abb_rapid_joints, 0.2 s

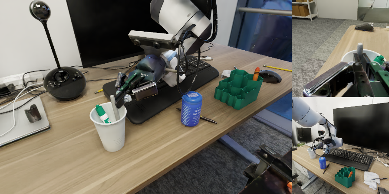R joints 17 67 -12 -70 79 86 42, 597 352 133, -38 89 -24, 92 39 -2, 10. Camera 252 455 368, 75 -39 -54, -48 -87 -4
MoveAbsJ [16.5,67.2,-11.7,-69.8,78.8,85.9,42.0], vmax, fine, tool0;
g_MoveTo 9.7;

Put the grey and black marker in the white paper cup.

MoveAbsJ [15.1,70.3,-10.6,-65.4,80.0,84.7,42.4], vmax, fine, tool0;
g_MoveTo 0.0;
